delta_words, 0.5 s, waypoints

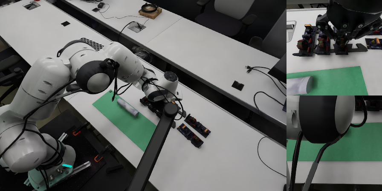R 135 926 521, -1 100 0, 68 1 -73, 23. Camera 977, 0 82 57, 100 0 0

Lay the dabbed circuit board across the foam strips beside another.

R left 2 up 1 open 32
